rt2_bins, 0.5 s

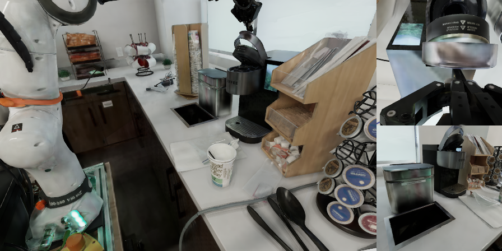R 732 56 436, 39 2 -92, -8 100 -2, 0. Camera 196 -546 480, 34 80 -49, 90 -43 -8

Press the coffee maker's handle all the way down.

0 94 124 83 123 168 127 255
